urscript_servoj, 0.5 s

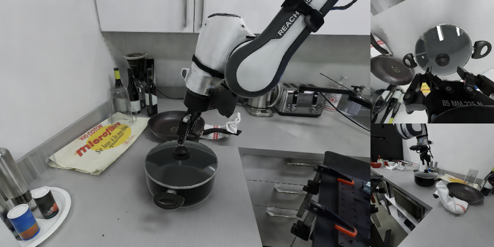R joints 1 15 13 -133 -12 163 9, 569 154 201, 25 7 -97, -26 96 0, 77. Camera 277 540 497, 54 -71 -45, -79 -61 1
servoj([0.0174, 0.2647, 0.2221, -2.3164, -0.2106, 2.8447, 0.1560])
rq_move(31)

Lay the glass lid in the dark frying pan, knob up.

servoj([0.0711, 0.4004, 0.1575, -2.2637, -0.2877, 2.9260, 0.2209])
rq_move(29)
